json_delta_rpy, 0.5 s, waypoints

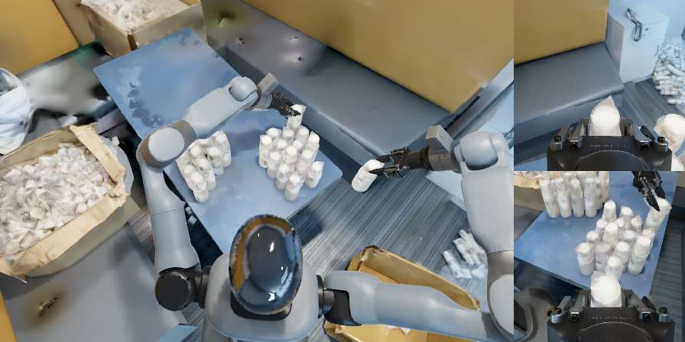R 393 -323 341, 24 55 -80, 91 -41 0, 40. L 700 -95 217, 34 -68 -65, -89 -45 0, 41. Camera -92 12 1170, 47 3 -88, 8 -100 1

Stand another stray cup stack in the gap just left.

{"right": {"position": {"x": -0.3, "y": 0.2, "z": 0.0}, "rotation": {"roll": 0.0, "pitch": 0.0, "yaw": -0.1}, "grip": 0.24}, "left": {"position": {"x": 1.7, "y": -1.3, "z": 83.6}, "rotation": {"roll": -0.2, "pitch": -0.5, "yaw": 0.0}, "grip": 0.24}}
